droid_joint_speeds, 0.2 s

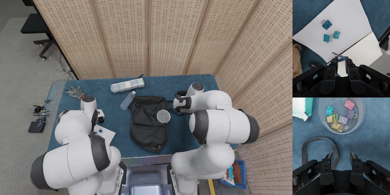R joints -7 1 -1 -153 0 154 35, 415 -304 95, 0 -1 -100, -100 -5 0, 37. L joints 30 -21 -11 -169 18 134 21, 237 388 123, -29 20 -94, -85 -50 15, 16. Camera -96 2 1160, 51 0 -86, 0 -100 0

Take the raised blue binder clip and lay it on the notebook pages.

[0.00, 0.00, 0.00, 0.00, 0.00, 0.00, 0.00, 0.56, 0.33, 0.34, -0.12, 0.03, 0.57, 0.24, -0.45, 1.00]
